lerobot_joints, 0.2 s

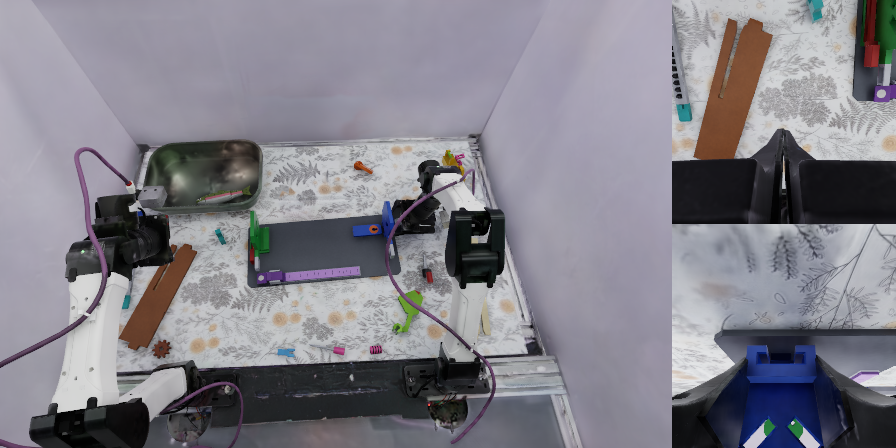R joints 0 128 97 -61 -16 87, 417 -227 31, -1 27 -96, -100 -5 0, 52. L joints 6 69 74 -61 3 4, 270 326 226, 57 1 -82, 2 -100 0, 0. Camera -81 -27 966, 48 -3 -88, -4 -100 1
{"right_j1.pos": -0.4, "right_j2.pos": 127.7, "right_j3.pos": 97.1, "right_j4.pos": -60.5, "right_j5.pos": -16.1, "right_j6.pos": 86.9, "right_grip.pos": 55, "left_j1.pos": 5.6, "left_j2.pos": 68.5, "left_j3.pos": 73.5, "left_j4.pos": -60.7, "left_j5.pos": 2.9, "left_j6.pos": 4.3, "left_grip.pos": 0}

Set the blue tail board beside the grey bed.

{"right_j1.pos": 0.0, "right_j2.pos": 128.3, "right_j3.pos": 96.6, "right_j4.pos": -59.4, "right_j5.pos": -15.2, "right_j6.pos": 86.7, "right_grip.pos": 12, "left_j1.pos": 5.6, "left_j2.pos": 68.5, "left_j3.pos": 73.5, "left_j4.pos": -60.7, "left_j5.pos": 2.9, "left_j6.pos": 4.3, "left_grip.pos": 0}
